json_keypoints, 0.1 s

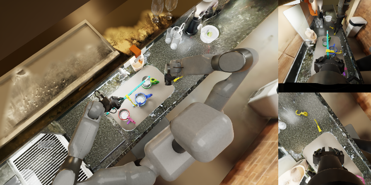R 339 -289 120, 7 -1 -100, -85 52 -7, 22. L 411 49 217, 6 -64 -77, -100 -9 0, 12. Camera 132 133 1272, 23 -18 -96, -62 -79 0
{"right": {"points": [330.2, -287.6, 239.4, 356.9, -299.7, 121.2, 321.5, -278.0, 118.3]}, "left": {"points": [404.5, 126.1, 309.4, 395.6, 47.9, 217.4, 427.3, 50.9, 217.3]}}

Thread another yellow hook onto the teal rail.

{"right": {"points": [330.0, -301.6, 232.6, 355.3, -313.7, 114.0, 318.9, -293.1, 111.6]}, "left": {"points": [404.2, 126.1, 309.3, 401.3, 48.6, 217.3, 421.2, 50.4, 217.3]}}
